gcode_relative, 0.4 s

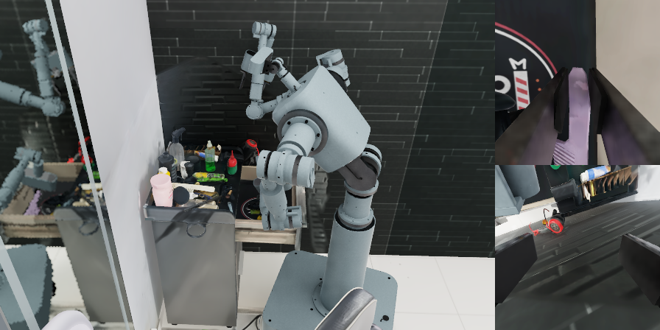R 385 -392 354, 32 -1 -95, 95 2 32, 88. L 156 -203 -91, -25 -38 -89, -91 -23 35, 20. Camera -267 1395 1233, 29 -77 -56, -94 -35 0

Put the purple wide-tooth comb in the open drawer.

T1 G91 G1 X0.0 Y0.0 Z0.0 A0.0 B0.0 C0.0 S87.5
T2 G91 G1 X0.9 Y-1.9 Z-11.1 A0.0 B0.1 C0.2 S13.3
